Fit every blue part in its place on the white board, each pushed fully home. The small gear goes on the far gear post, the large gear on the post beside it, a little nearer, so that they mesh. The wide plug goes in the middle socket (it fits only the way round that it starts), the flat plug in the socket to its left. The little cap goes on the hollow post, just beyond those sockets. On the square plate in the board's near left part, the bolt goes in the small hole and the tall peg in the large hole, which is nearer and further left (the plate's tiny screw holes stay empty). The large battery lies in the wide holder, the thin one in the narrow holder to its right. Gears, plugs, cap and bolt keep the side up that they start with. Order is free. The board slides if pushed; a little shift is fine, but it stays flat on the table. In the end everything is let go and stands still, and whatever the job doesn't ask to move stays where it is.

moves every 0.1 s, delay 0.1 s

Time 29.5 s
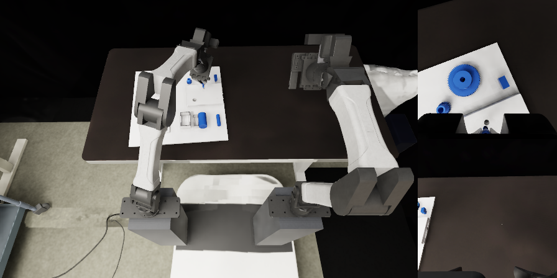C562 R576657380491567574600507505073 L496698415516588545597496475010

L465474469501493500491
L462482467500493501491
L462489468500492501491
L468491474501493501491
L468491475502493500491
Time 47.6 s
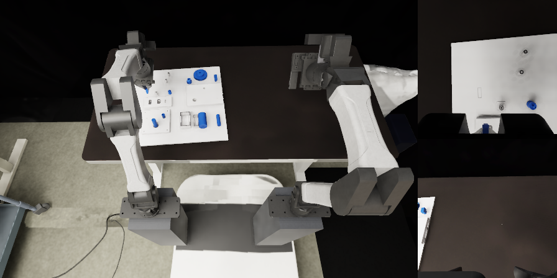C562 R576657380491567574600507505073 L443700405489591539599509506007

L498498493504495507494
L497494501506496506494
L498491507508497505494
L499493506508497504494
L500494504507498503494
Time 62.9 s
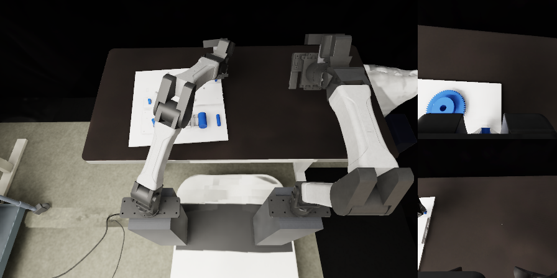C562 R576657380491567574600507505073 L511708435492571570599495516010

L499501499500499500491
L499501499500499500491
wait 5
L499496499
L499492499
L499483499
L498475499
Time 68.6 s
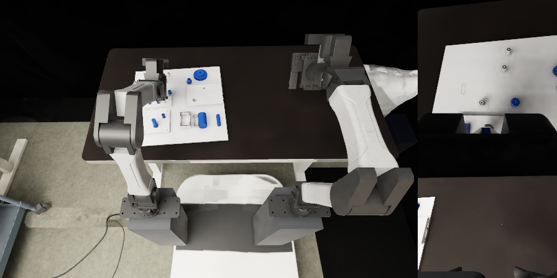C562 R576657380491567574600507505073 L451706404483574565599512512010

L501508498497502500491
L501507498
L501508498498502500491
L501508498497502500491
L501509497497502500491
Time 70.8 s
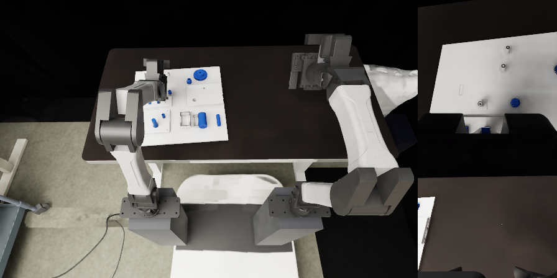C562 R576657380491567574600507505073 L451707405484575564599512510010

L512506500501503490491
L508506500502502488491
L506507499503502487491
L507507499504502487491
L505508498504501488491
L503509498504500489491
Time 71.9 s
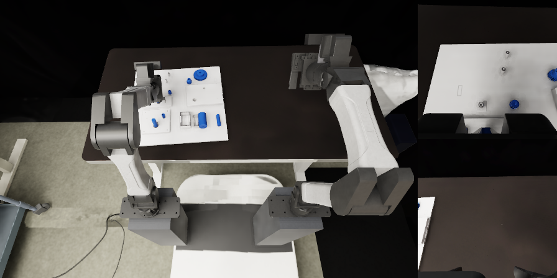C562 R576657380491567574600507505073 L451706405495571570599497510010

L503514496498500497491
L503514496498499498491
L504514496497499498491
L503514496497499498491
L503514496497499498491
L502514496497499498491
L502508496498499498491
L502502497
L502496497
L502491497
L502485498499500499491
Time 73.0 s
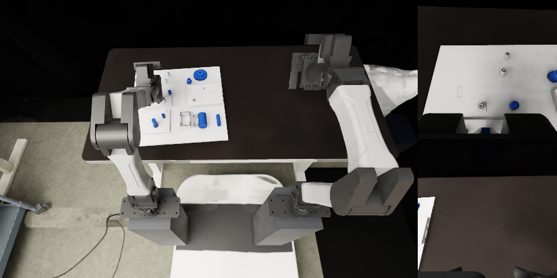C562 R576657380491567574600507505073 L451706406496570571599496510010

L502480498
L502474499
L501469501
L501463503503500500491
L501458505505500500491
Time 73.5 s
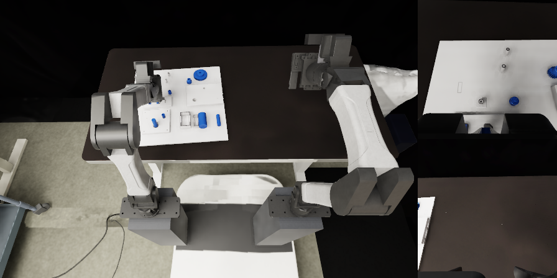C562 R576657380491567574600507505073 L451705404496574567599496510010

L501461506506500500491
L501466506507500500491
L501472505505500502491
L502476504503500504491
L502476504503500506491
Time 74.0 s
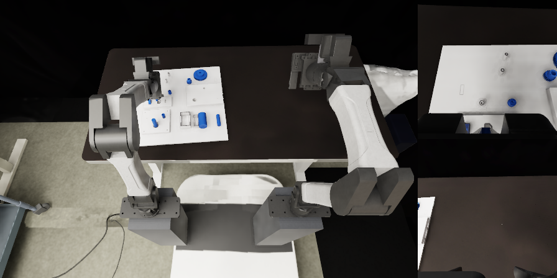C562 R576657380491567574600507505073 L451702404496575567599497510010

L501475505503500508491
L502476505502500509491
L501477504502499509491
L500478504501499510491
L499481503501499510491
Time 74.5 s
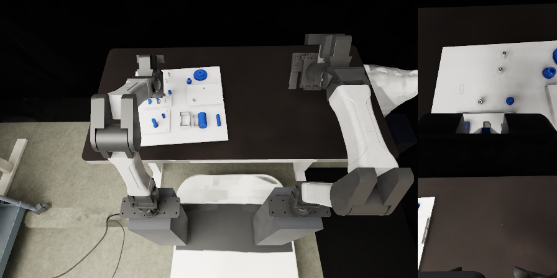C562 R576657380491567574600507505073 L452700404490575565599506509010

L498483503501499508491
L497485503502499505491
L497489504502498504491
L498492505503499503491
L498497505503499502491
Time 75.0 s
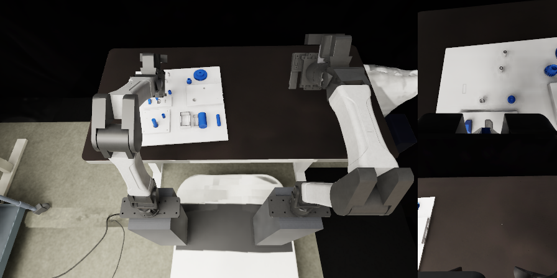C562 R576657380491567574600507505073 L452700403487576564599510509010

L499501505503499502491
L500501505503499502491
L499503503503499502491
L500502503503499502491
L500502504503500502491
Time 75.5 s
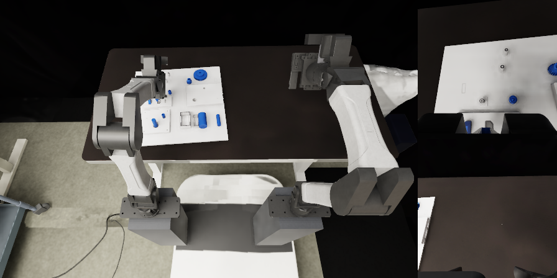C562 R576657380491567574600507505073 L452703403486576564599510509010

L500500505504500501491
L500500505504500501491
L500501504503500501491
L500499504503500501491
L500497504503499501491
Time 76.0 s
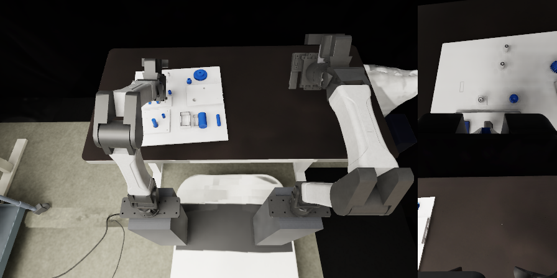C562 R576657380491567574600507505073 L452706404486576564599510509010

L500494504503499501491
L500493504503500501491
L500494504503500501491
L500494504503500501491
L500494503503499501491
L500495502
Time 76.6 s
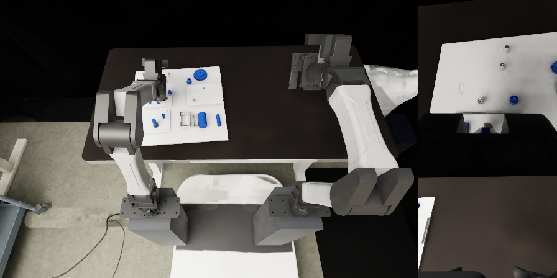C562 R576657380491567574600507505073 L452706404486575565599510510010

L500496501
L501496500
L500497500
L500497500
L500497500
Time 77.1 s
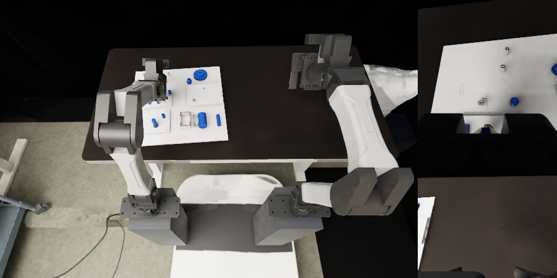C562 R576657380491567574600507505073 L452706404485574565599511510010

L500497500
L500497500
L500497500
L500496500
L500497500
L500497500
L500499500
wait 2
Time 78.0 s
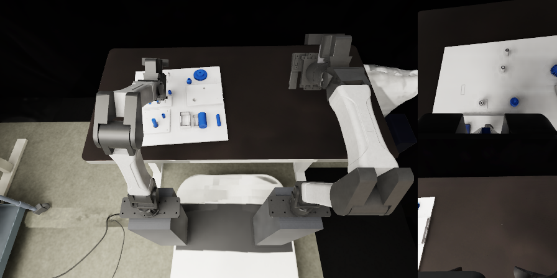C562 R576657380491567574600507505073 L452705404485574566599511510010

hold
L501503499
L501505499499500500491
L501507499498500500491
L501509499
L501511499497500500491
L501512499497500501491
L501514498496500501491
L501515498496500501491
L500516498496500500491
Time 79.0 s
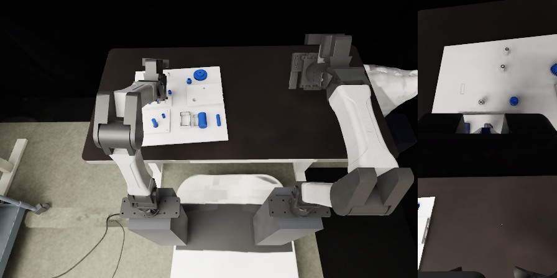C562 R576657380491567574600507505073 L452705404485574566599512510010

L500517498495500500491
L500516498495500500491
L500515498496500500491
L500514498496500500491
L500513498496500500491
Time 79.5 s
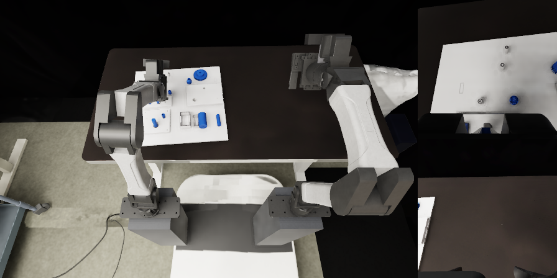C562 R576657380491567574600507505073 L452706404485575565599512510010

L500511499497500500491
L500508499
L500508499
L500508498
L500508497497500500491
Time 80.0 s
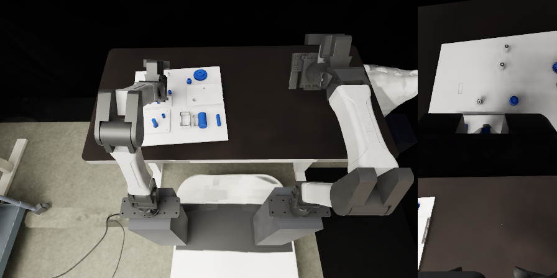C562 R576657380491567574600507505073 L452707405485575565599512510010

L500508497497500500491
L500508497497500500491
L505508499497501499491
L509508501497502497491
L513507501497503496491
L516506501498504495491
L517505500498504495491
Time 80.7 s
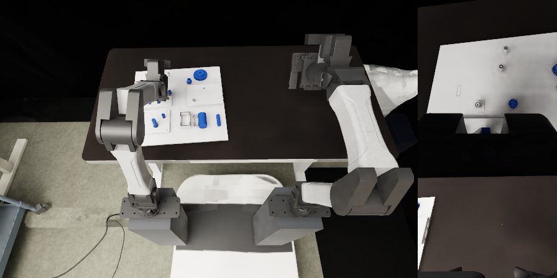C562 R576657380491567574600507505073 L452708406485574565599512510010

L519504500498505495491
L518504500498505495491
L518504500498505495491
L513504499499504493491
L508504498500502491491
L505505497502502489491
L503505496503501487491
L504504496503502488491
L503502496503501489491
L501502496503501490491
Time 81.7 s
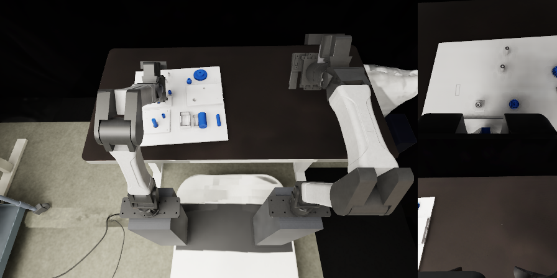C562 R576657380491567574600507505073 L452709406490574567599503511010

L500503495503500491491
L500504496502500493491
L501506496501500495491
L501506496500500497491
L501506496
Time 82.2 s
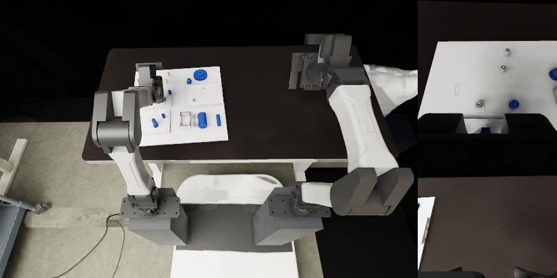C562 R576657380491567574600507505073 L452708406494572569599497511010

L501506496
L501506496
L501505496
L501505496
L501505496
L501505496
L500499498501501499491
L500493501502500500491
L500494501502500500518
L500494501502500500518
L500494501502500499517
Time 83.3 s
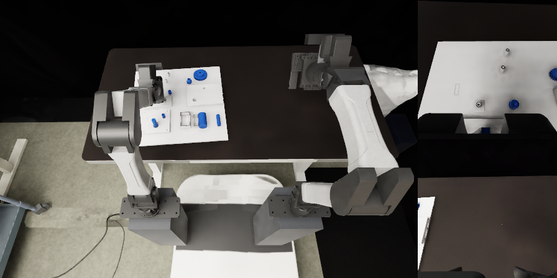C562 R576657380491567574600507505073 L452709406495572570599497511028

L499494501
L499494501
L500494501
L500494501
L500495501
L501490499501500500500
L502485498
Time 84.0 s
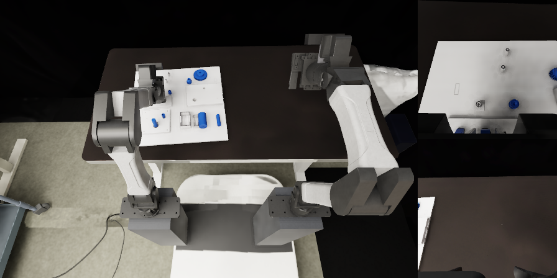C562 R576657380491567574600507505073 L452708406495572570599497511026

L502479498500501500500
L503478497498501500500
L505479499495502500500
L507478503494502500500
L509479506493503500500
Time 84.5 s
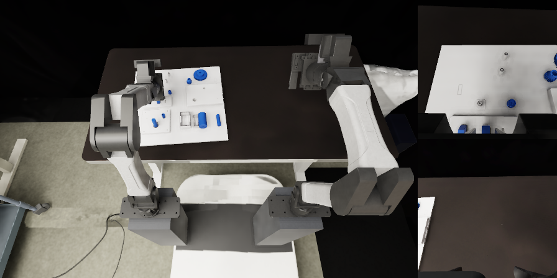C562 R576657380491567574600507505073 L452702405495572569599497511026

L511484506491504500500
L515493505488505500500
L516502503485506500500
L517512501482506500500
L517516499481507500500
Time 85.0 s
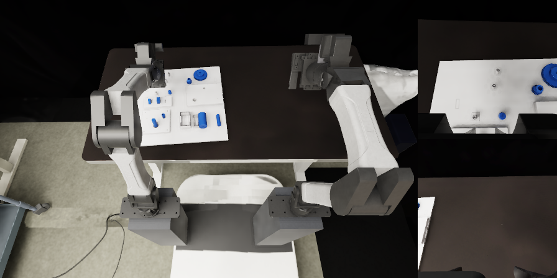C562 R576657380491567574600507505073 L455693411497576565600497508026

L517518499481507499500
L516518499482507499500
L512516497486506500500
L511517495488505500500
L509518495490505501500
